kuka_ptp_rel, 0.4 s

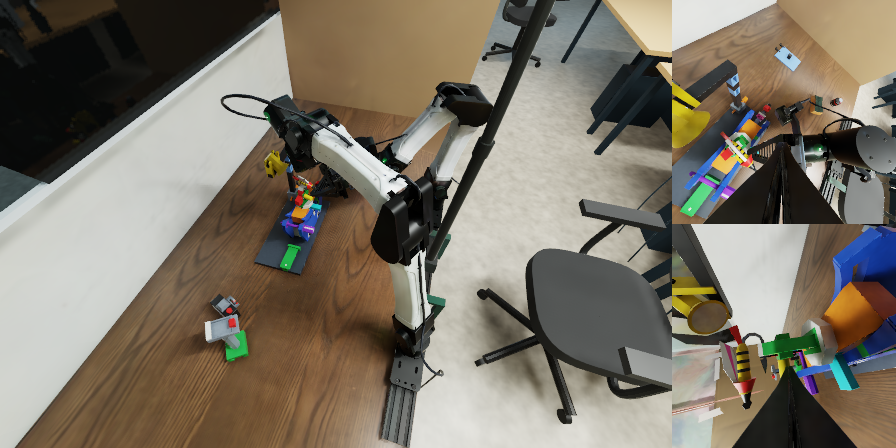R joints 23 85 28 41 -15 86, 362 -49 160, 76 60 -27, -20 -17 -96, 0. L joints -30 111 118 -64 35 9, 358 -67 288, 11 -71 -70, -78 -50 38, 0. Camera 117 508 782, 19 -59 -79, -95 -31 0

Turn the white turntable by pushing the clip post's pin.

R: PTP_REL {A1 7.75, A2 1.26, A3 1.08, A4 0.17, A5 15.06, A6 4.07}
